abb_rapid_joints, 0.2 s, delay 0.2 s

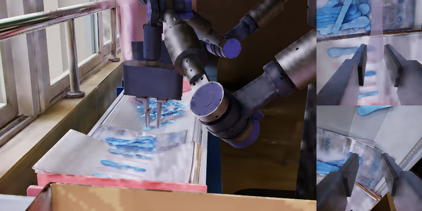R joints 144 -100 -93 -69 5 122 93, 481 -76 113, -4 9 -99, -91 -42 0, 30. L joints 40 82 -44 -89 -46 108 27, 464 144 89, 1 -11 -99, -99 11 -3, 22. Camera 316 1157 471, 12 -94 -31, -99 -13 0
T_ROB_R: MoveAbsJ [143.9,-99.7,-92.5,-68.6,4.7,122.2,92.7], vmax, fine, tool0;
T_ROB_R: g_MoveTo 29.9;
T_ROB_L: MoveAbsJ [40.2,81.8,-43.5,-88.9,-46.2,108.3,27.0], vmax, fine, tool0;
T_ROB_L: g_MoveTo 22.3;

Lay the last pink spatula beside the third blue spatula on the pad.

T_ROB_R: MoveAbsJ [141.9,-95.5,-93.0,-75.5,8.5,127.3,92.1], vmax, fine, tool0;
T_ROB_L: MoveAbsJ [35.9,69.3,-41.4,-82.6,-57.7,103.8,77.7], vmax, fine, tool0;
T_ROB_L: g_MoveTo 17.0;
